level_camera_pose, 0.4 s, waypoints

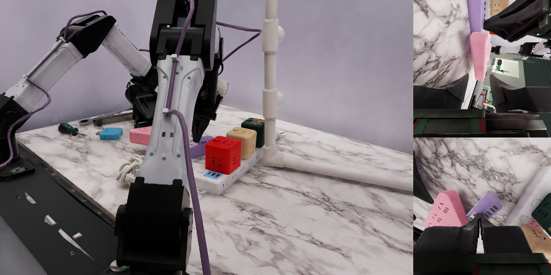R -21 321 893, -6 91 40, 95 18 -26, 0. L -152 314 952, 54 26 -80, 15 -97 -21, 53. Camera 369, 0 34 94, 100 0 0
R495580473494591540595518474000 L462578488554526420515403479053

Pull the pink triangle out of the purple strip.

R496586468495594532595515471000 L464578486553526420515404479053
